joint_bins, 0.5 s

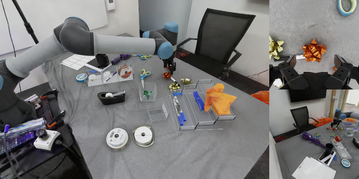R joints -201 -22 34 -105 -89 178, 878 -197 58, 5 -1 -100, 33 94 1, 83. Camera 273 -731 613, 39 63 -67, 82 -57 -6

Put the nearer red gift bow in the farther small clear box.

128 134 130 121 129 127 228
